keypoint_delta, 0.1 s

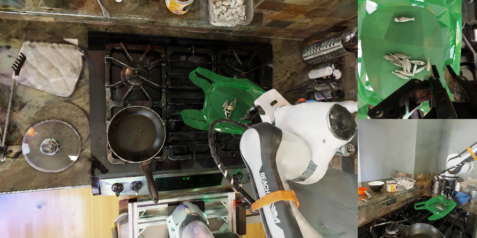R 372 619 -19, 1 100 -2, -22 -2 -98, 16. Camera 770, 21 98 -1, 98 -21 0

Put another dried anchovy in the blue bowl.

R488502503498500509498501500
